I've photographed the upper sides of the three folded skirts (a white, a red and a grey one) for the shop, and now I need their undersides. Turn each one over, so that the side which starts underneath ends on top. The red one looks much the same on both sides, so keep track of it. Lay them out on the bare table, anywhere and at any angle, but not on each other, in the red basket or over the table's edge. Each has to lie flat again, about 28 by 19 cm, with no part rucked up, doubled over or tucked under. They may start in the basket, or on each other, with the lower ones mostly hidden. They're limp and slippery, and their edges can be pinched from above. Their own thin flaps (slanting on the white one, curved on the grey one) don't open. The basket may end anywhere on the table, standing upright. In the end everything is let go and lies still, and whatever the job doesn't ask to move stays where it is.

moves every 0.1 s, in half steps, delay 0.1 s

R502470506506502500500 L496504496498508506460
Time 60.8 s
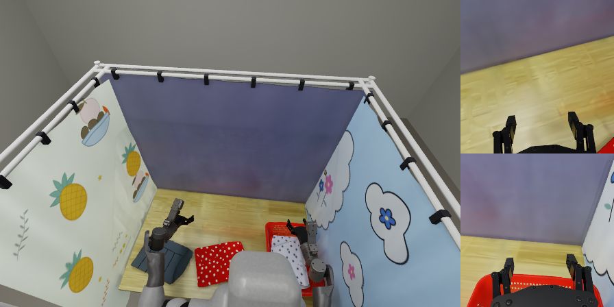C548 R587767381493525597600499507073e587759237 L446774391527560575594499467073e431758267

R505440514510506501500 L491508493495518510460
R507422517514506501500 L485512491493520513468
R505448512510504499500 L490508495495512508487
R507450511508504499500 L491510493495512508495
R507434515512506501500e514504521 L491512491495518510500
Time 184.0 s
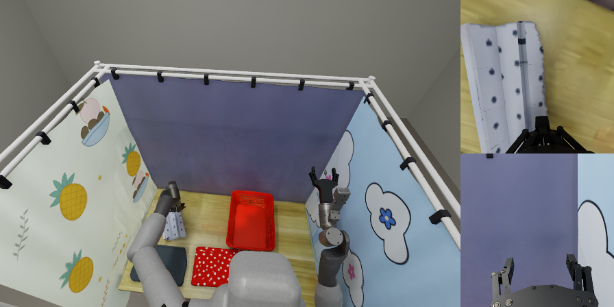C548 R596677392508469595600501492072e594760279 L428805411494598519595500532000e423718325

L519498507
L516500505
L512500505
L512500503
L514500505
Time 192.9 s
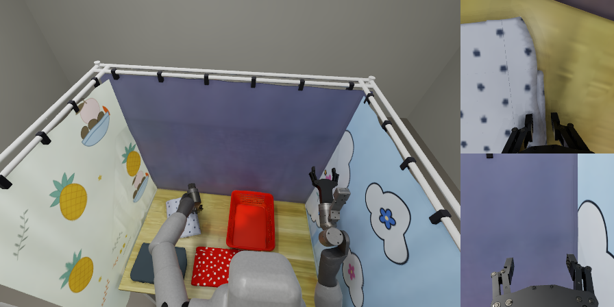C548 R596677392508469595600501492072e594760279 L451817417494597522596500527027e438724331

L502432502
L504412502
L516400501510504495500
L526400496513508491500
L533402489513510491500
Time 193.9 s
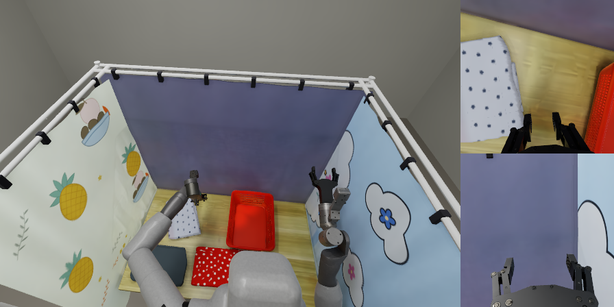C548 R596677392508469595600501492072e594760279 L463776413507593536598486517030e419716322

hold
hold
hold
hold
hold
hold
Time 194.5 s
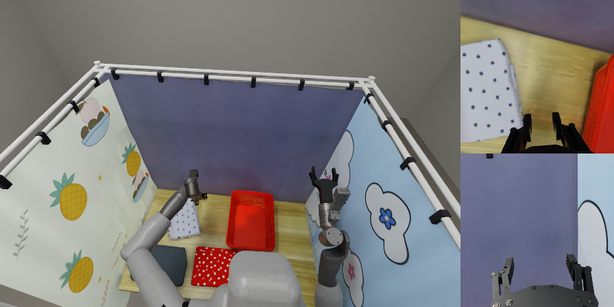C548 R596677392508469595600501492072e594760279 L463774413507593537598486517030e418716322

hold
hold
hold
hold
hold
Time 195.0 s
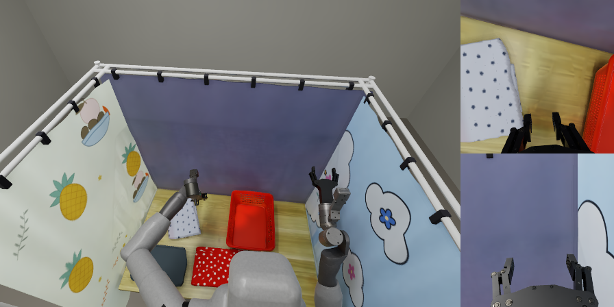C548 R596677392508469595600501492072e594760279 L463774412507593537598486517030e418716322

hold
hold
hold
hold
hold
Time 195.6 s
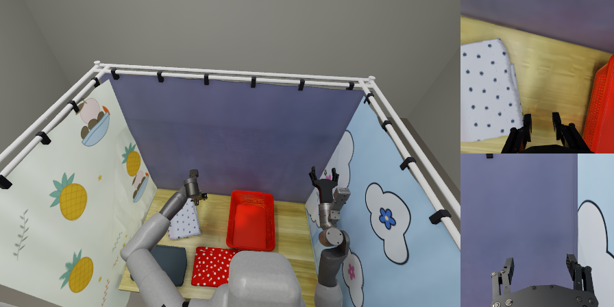C548 R596677392508469595600501492072e594760279 L463774412507593537598486517030e418716322

done
